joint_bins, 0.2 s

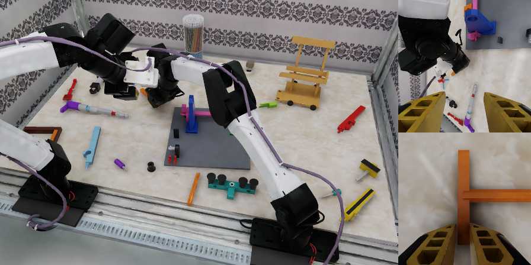R joints 47 152 132 -40 -3 -7, 413 164 14, 30 41 -86, 82 -58 1, 14. L joints -41 60 59 -51 -16 49, 236 148 222, 62 -19 -76, -79 -13 -61, 45. Camera -433 -181 755, 69 17 -70, 23 -97 -1

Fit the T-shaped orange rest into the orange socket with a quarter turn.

128 128 128 128 128 128 0 104 125 120 140 116 138 124
